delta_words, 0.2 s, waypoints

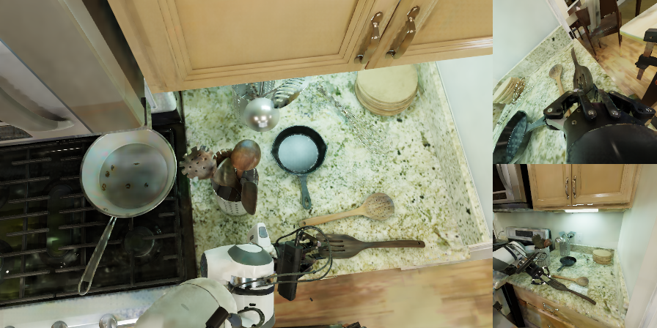R 196 1069 102, 87 47 16, -13 52 -84, 26. Camera 1104, -1 95 31, 100 1 0

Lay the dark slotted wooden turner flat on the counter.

R left 38 up 30 near 14 tipaway 0 open 6
